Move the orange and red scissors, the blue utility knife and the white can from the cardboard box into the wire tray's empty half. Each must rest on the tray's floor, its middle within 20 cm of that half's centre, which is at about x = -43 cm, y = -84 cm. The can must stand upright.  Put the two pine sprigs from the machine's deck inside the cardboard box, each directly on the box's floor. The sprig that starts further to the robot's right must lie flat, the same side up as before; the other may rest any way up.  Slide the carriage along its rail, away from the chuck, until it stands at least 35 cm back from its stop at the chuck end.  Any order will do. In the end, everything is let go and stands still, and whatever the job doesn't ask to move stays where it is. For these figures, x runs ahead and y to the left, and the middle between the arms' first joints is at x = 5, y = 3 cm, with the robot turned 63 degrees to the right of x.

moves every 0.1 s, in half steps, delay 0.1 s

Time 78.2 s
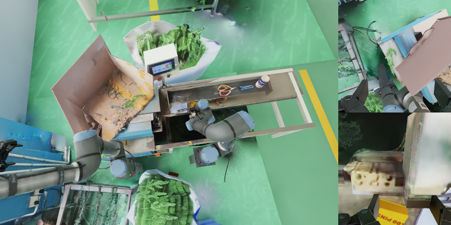C573 R560889375493599516403497477068 L312729264504598520532480592088

R533500503
R525500503
R525500503
R526500505
R534500505
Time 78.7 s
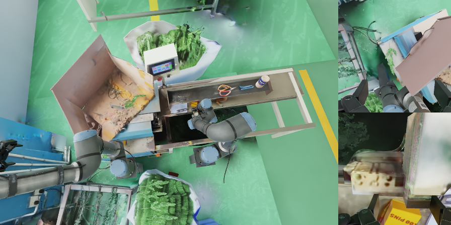C573 R566889376493598516403497477068 L312729264504598520532480592088

R534500505
R534500505
R534500505
R533500503
R534500505
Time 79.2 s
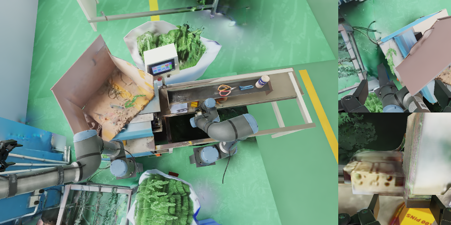C573 R573889377493599516403497477068 L312729264504598520532480592088

R525502503
R525502503
R525502503
R534500505
R534500505
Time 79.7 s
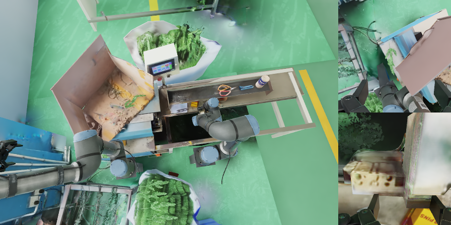C573 R580889378493598516403497477068 L312729264504598520532480592088

R535500504
R533500503
R533500503
R534500505
R525502503
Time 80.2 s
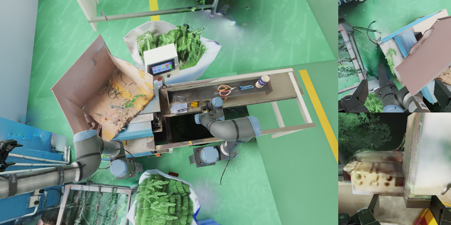C573 R587888379493598516403497477068 L312729264504598520532480592088

R507490500
R489478497
R492434491
R498400485
R506376468501500502520
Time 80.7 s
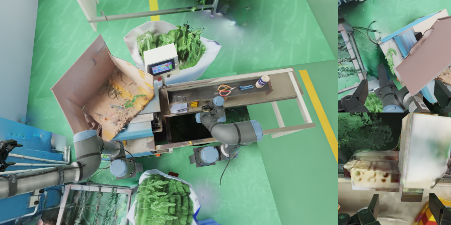C573 R588881378493599515403497477068 L312729264504598520532480592088

R507380455501500502520
R505424466501500502519
R501468487500500500506
hold
hold
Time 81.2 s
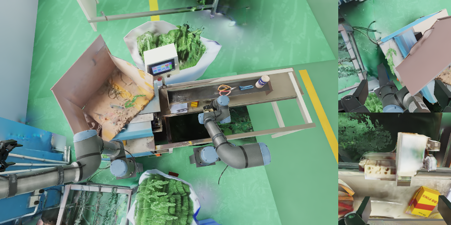C573 R589863372493598516403497477087 L312729264504598520532480592088

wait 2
L496504498
L485518495501500497500
L469538489500500496500
L453562485499500491500
L440586483498502489500
L432610481499502487500
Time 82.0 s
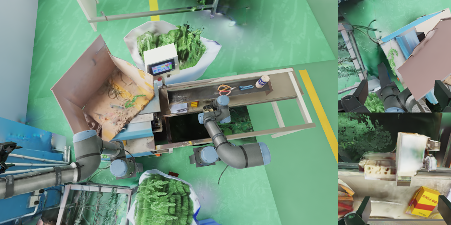C573 R589864372493599516403497477087 L306737262507598520532479592088

L430634482499502487500
L432658481498500485500
L439678486498500485500
L453696489497500483500
L469710496498502482500
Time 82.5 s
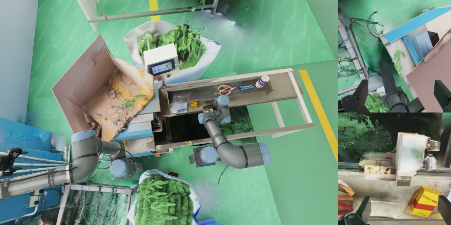C573 R589864372493599516403497477087 L291771258518597518530477592088

L488722500497502480500
L509728506497502480500
L533730512496502482500
L556726517496504482500
L575714519496504482500
